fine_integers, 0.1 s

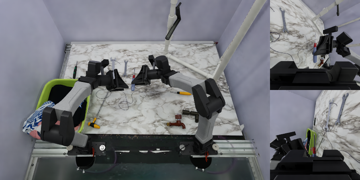R 331 47 141, 12 93 -34, 13 -36 -93, 13. L 286 98 163, 31 -81 -50, -18 -57 81, 47. Camera -161 44 948, 49 0 -87, 0 -100 0
33138,4705,14057,-19244,-484,-2039,1296,28571,9838,16349,21255,-127,4434,4664

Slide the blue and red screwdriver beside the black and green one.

33139,4704,14054,-19244,-491,-2043,0,29878,6709,14296,21225,-189,4514,4718
